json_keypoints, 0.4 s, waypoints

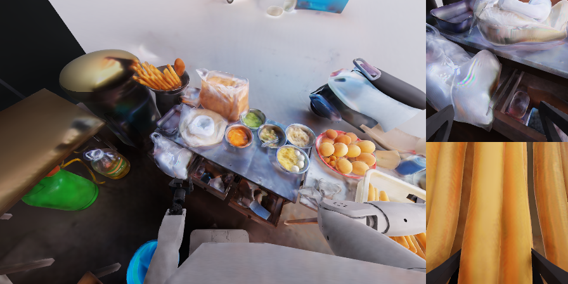R 226 -804 218, 10 -8 -99, -62 -79 0, 62. L 447 243 116, 94 0 -34, 0 -100 0, 89. Base. Camera 161 60 993, 53 0 -85, 0 -100 0
{"right": {"points": [214.2, -794.0, 336.9, 251.1, -771.5, 217.7, 200.3, -836.0, 218.1]}, "left": {"points": [334.1, 243.2, 156.2, 447.1, 189.0, 115.6, 446.9, 297.9, 115.5]}, "base": [0.0, 0.0, 0.000]}

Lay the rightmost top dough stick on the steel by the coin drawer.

{"right": {"points": [186.0, -753.0, 425.2, 238.7, -765.5, 310.8, 199.5, -833.3, 328.4]}}
